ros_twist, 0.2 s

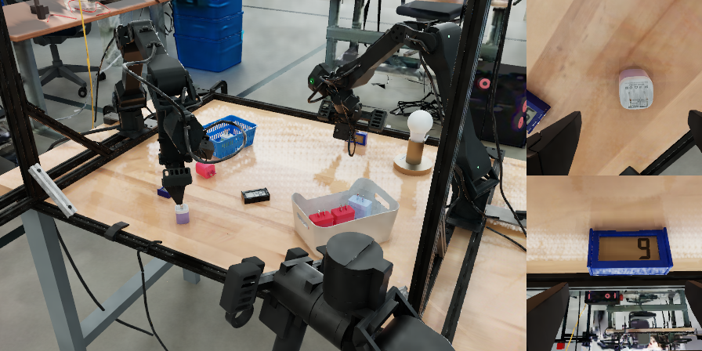R 267 -115 58, 70 -2 -72, 1 100 -1, 79. L -265 96 77, 0 1 -100, -77 -63 -1, 71. Camera -984 -504 647, 76 41 -50, 48 -88 0

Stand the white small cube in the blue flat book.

right_twist: {linear: {x: 0.000, y: 0.000, z: 0.000}, angular: {x: 0.00, y: 0.00, z: 0.00}}
right_gripper: {position: 0.080}
left_twist: {linear: {x: 0.002, y: -0.024, z: -0.055}, angular: {x: 0.00, y: 0.00, z: 0.06}}
left_gripper: {position: 0.055}
